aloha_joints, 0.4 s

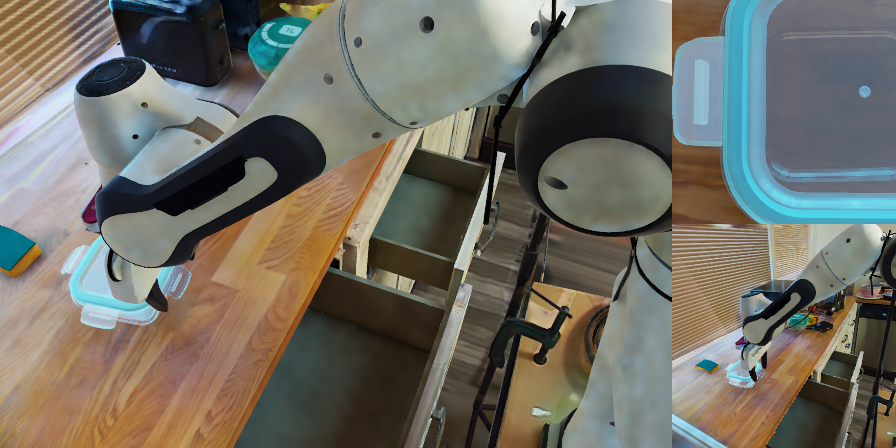R joints 6 10 -9 -119 0 132 36, 579 -26 249, 0 0 -100, 11 -99 0, 85. Camera 207 363 928, 22 -62 -75, -94 -34 0
[0.111, 0.182, -0.159, -2.083, 0.008, 2.303, 0.630, 1.00]

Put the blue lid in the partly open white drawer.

[0.111, 0.185, -0.160, -2.083, 0.008, 2.306, 0.630, 1.00]
